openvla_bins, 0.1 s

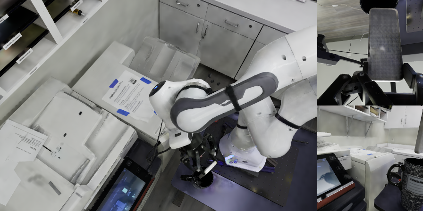R 176 214 774, 52 78 35, 74 -62 27, 58. Camera 1020, 0 -43 -90

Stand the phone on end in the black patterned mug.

128 128 128 128 128 128 54
